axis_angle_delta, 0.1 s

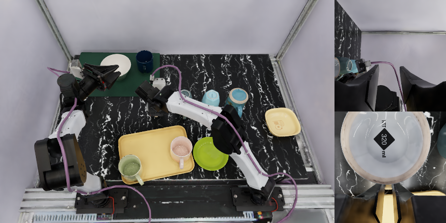R 356 95 70, 53 8 -85, 4 -100 -7, 13. L 414 242 288, 82 -58 0, 1 1 100, 34. Camera -164 53 958, 51 -1 -86, -1 -100 0

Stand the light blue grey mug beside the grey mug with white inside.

right position: 0.2 -1.5 -0.8; rotation: -0.80 -0.36 -0.48 5.4; gripper: 0.0
left position: 0.0 0.0 -0.1; rotation: 0.32 0.86 0.39 0.3; gripper: 3.5
